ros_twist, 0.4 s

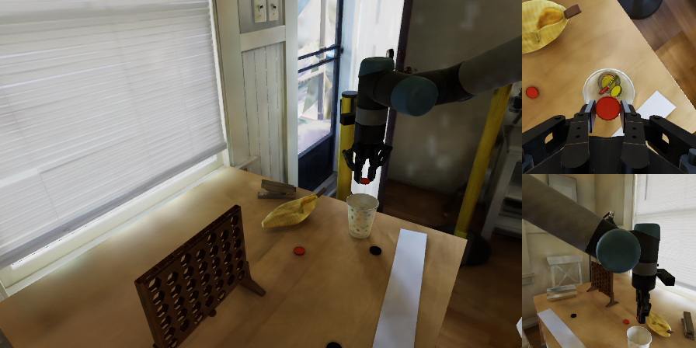R 537 -323 194, 0 0 -100, -75 -66 0, 28. Camera 402 486 633, 43 -77 -47, -88 -46 -6

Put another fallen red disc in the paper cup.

twist: {linear: {x: 0.004, y: 0.003, z: -0.033}, angular: {x: 0.00, y: 0.00, z: 0.00}}
gripper: {position: 0.000}
